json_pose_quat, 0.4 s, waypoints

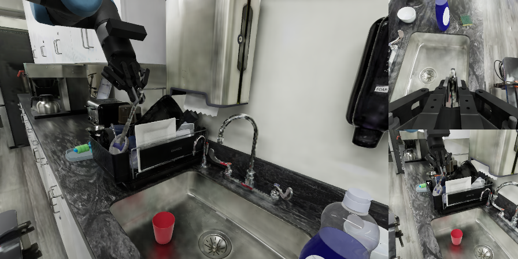R 477 -8 367, 4 -57 -82, -100 -8 1, 10. Camera 244 -462 434, 67 69 -29, 72 -69 4
{"arm": {"position": [0.477, -0.008, 0.367], "rotation": [0.208, 0.700, -0.647, 0.220], "gripper": 0.010}}

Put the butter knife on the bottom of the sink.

{"arm": {"position": [0.479, -0.020, 0.378], "rotation": [0.203, 0.699, -0.648, 0.223], "gripper": 0.000}}
